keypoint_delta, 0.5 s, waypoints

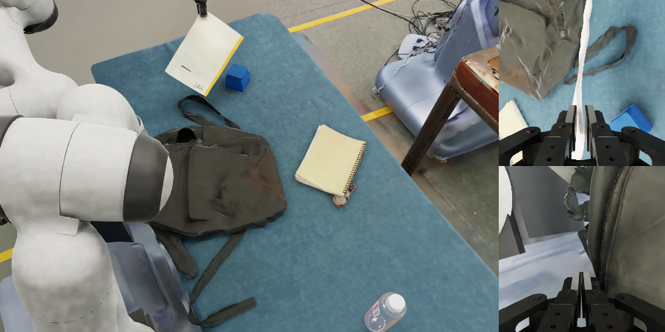R -323 982 555, -21 98 7, 96 20 19, 2. L -133 754 1012, 10 84 -53, -37 53 76, 8. Camera 1048, 0 84 54, 100 0 0

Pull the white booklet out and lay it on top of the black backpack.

R513537505489496506480496504 L500500500503496494497504506
